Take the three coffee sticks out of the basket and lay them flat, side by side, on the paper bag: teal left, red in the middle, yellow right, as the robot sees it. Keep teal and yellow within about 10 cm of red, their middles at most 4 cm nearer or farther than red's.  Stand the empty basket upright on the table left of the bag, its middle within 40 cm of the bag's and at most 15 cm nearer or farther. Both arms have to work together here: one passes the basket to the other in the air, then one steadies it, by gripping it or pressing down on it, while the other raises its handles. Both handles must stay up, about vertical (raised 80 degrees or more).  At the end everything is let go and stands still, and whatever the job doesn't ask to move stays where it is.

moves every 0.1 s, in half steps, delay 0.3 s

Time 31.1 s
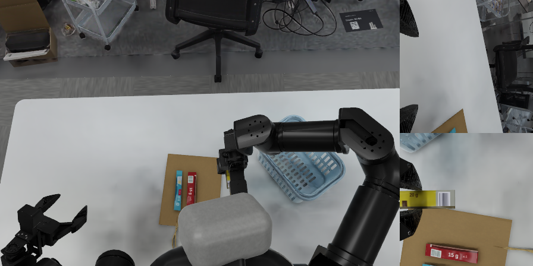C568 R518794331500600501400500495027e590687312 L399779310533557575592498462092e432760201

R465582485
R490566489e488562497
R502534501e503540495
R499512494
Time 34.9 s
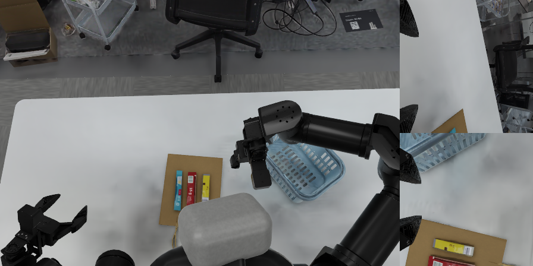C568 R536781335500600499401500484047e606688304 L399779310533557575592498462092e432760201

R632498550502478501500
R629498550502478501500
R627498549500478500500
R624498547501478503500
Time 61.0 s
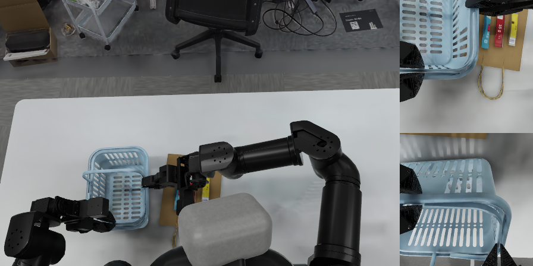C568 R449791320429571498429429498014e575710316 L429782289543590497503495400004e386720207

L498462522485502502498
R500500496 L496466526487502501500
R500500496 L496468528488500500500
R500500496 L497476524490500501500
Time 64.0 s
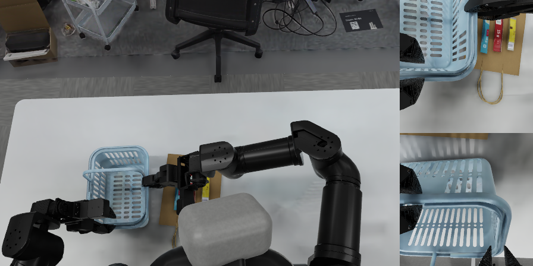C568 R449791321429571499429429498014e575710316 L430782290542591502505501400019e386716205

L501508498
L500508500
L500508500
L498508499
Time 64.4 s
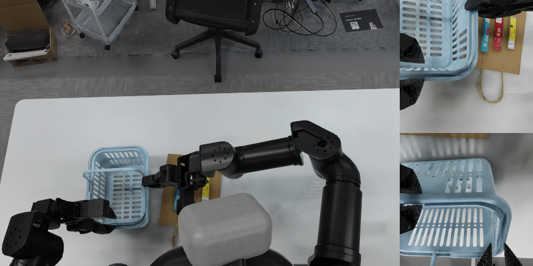C568 R449791321429571499429429498014e575710316 L430784290543591502504500400019e386716205

L498508499
L500510500
L500510500
L500508500
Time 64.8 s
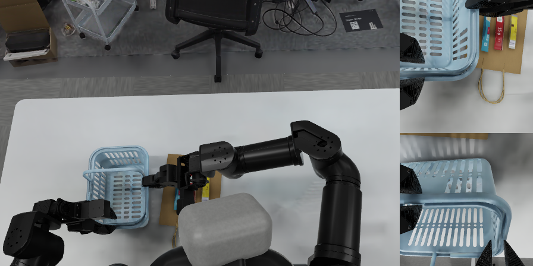C568 R449791321429571499429429498014e575710316 L430785290543590501504500400019e386716205

L500500500
hold
L500498500
hold
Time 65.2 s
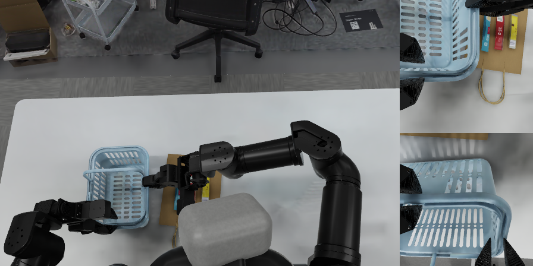C568 R449791321429571499429429498014e575710316 L430786290543590502503500400020e385716206

L498498496500502500480
L496498491502502501480
L495500492500500500487
hold
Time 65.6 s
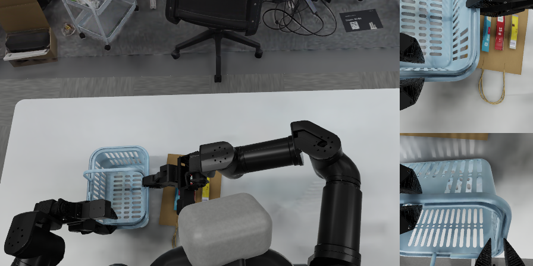C568 R449791321429571499429429498014e575710316 L430786290543590501503500400017e385716205

hold
hold
hold
hold
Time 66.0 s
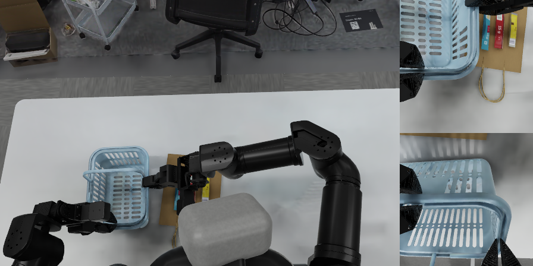C568 R449791321429571498429429498014e575710316 L430786289543590501503500400004e386716204

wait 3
L499496502
L501490503497500501497
L502482504493500500497
L501476506491500499497
R501502506 L501468510490502501497
R501502506 L501466513488502500497
R501502503 L502464515488502500497
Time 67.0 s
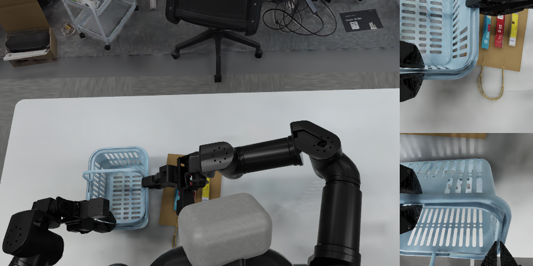C568 R449791320429570498430429498014e575710316 L430784289543590498504496400004e384715207

L502464515488500500497
L502464520488502500497
L501464522488502500497
L502468523488502500497e480468558
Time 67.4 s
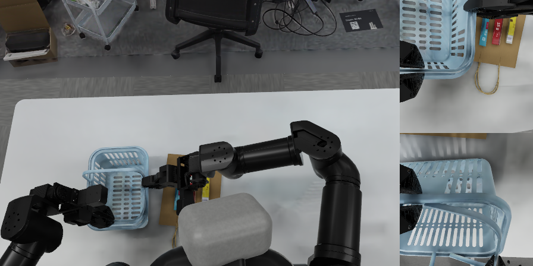C568 R449791321429570498430429498014e575710316 L429777291543590489504486401004e380714216

L502472523488502500497e484466556
L501480517490502501497
L500484514493502500497
L501486506503500499525
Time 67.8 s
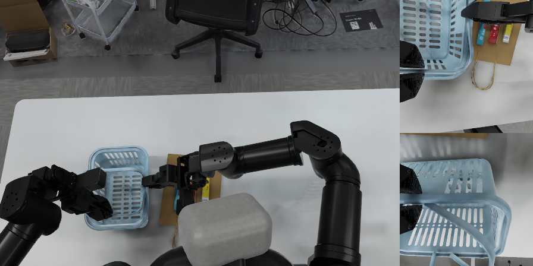C568 R449791321429570499430429498014e575710316 L429771295543588480504476403004e377710227

L500486500512500500525
L501494494521500501520
L503500492528500501508
L504514493531500500500e524510416
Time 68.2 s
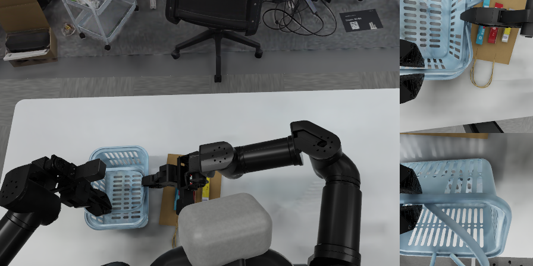C568 R449791321429571499429429498014e575710316 L429768297543588478503474403014e376708230

L505524496529500499500e527504420
L502528497519500500500
L503526499510500499500
L504516512
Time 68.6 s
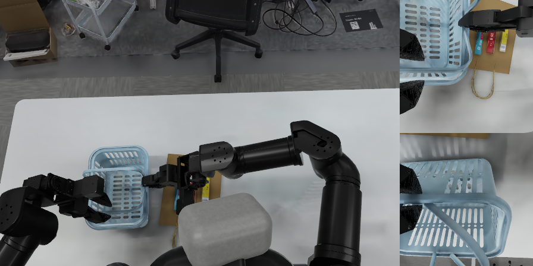C568 R449791321429571499429429498014e575710316 L429769296542590495503493400027e379711218

L502506523
L502486530
L501472532
L501464540
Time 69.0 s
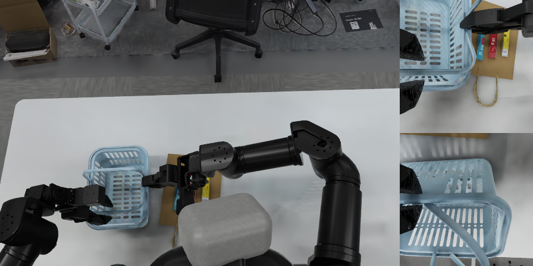C568 R449791321429571499429429498014e575710316 L429773297542591501503499400027e381711214

L500464545
L501466548
L500470549
L499476551
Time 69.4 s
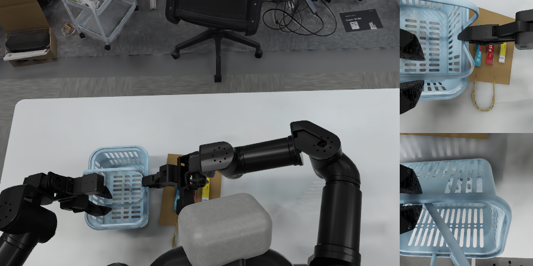C568 R449791321429571499429429498014e575710316 L429769303543590500504499400027e378710221

L500482552
L501488543
L501494532
L501478510
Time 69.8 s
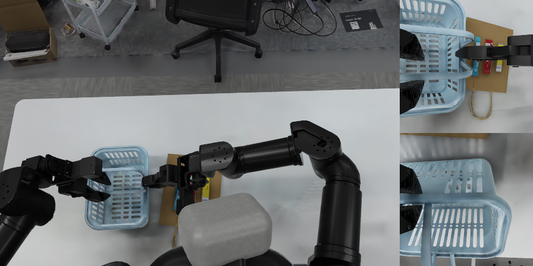C568 R449791321429571499429429498014e575710316 L428763313543590501503499400027e375707231

L503460495
L492438505504500500518
L481428519504500500518
L476438527504500500514
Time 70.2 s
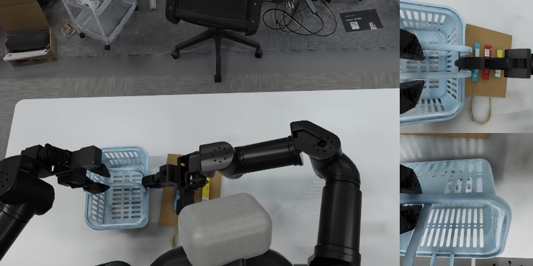C568 R449791321429571499429429498014e575710316 L428760316542591500503499400027e375705236

L477454528503500499505
L489476517
L497492508
hold
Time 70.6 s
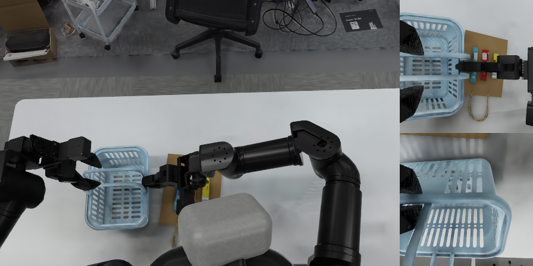C568 R449791321429571499429429498014e575710316 L424748319542591501503499400044e374704238

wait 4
R502498501500500500525
R502498501500500500525
R517480503500500500522 L486488500500500500516
R535464505500500500509 L467478500500500500516
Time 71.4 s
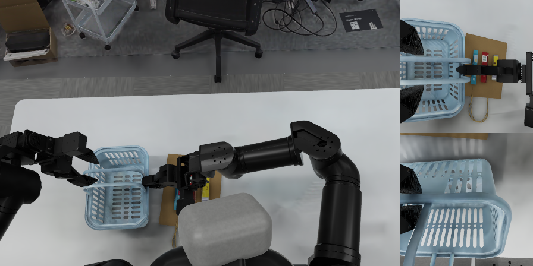C568 R449791321429571499429429498015e575710316 L423746320543590501503500400045e374703239

R549446509502500501525e560476491 L451472502502498501512
R554440508502500501523e566474485 L448470503502498501505
R563434509502502501518 L456474503
R570430506502502501507 L463478503
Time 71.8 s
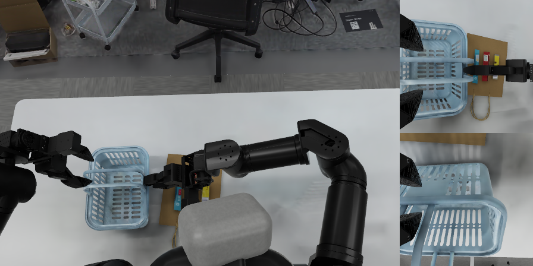C568 R454787320430571498429430499040e580708315 L419744320542591501503500400057e374704239

R560440507 L480488502
R545454507 L492494502
R523474505
R506488506 Le499488497
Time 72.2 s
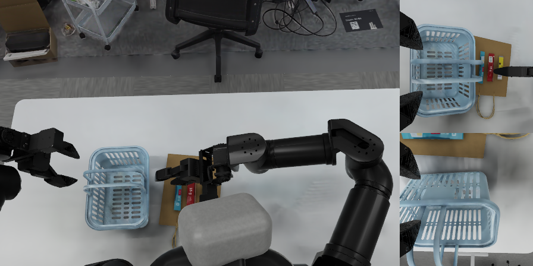C568 R467776321430571498429430499060e593702312 L412739320542591502503500400060e374704238

R499496502 Le499488497
R498496503
R498496503
R500496504
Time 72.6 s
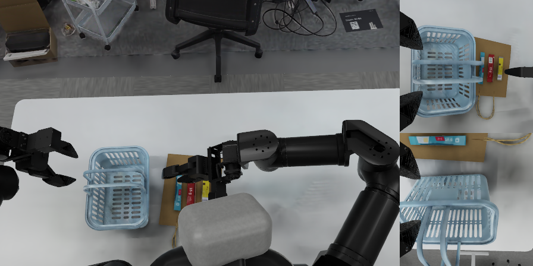C568 R472772321430571498429430499060e599699310 L411739320542591502503501400060e374703237

R500496504
hold
hold
hold
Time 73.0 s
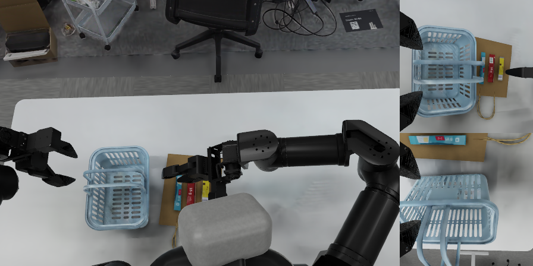C568 R471771321430571498429430499060e599699310 L411739320542591502504500400060e374703237

hold
hold
hold
hold
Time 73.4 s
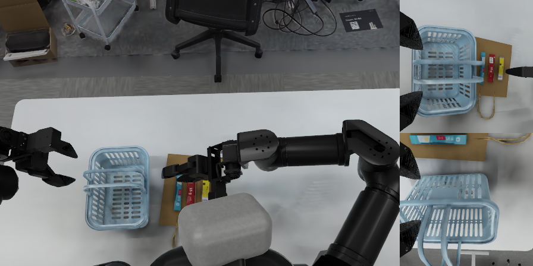C568 R471771321430571499429430499060e599699310 L411739320542591502503500400060e374702237

hold
hold
hold
hold
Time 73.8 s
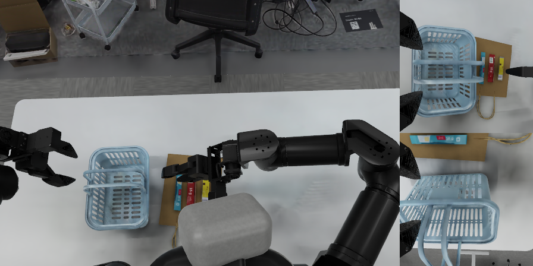C568 R471771321430571499429430499060e599699310 L411739320542591502503500400060e374702237

hold
hold
hold
hold
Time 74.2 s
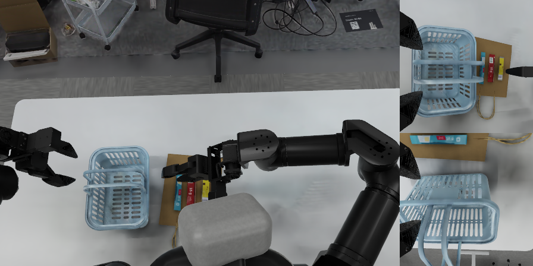C568 R471771321430571499429430499060e599699310 L411739320542591502503500400060e374702237

done
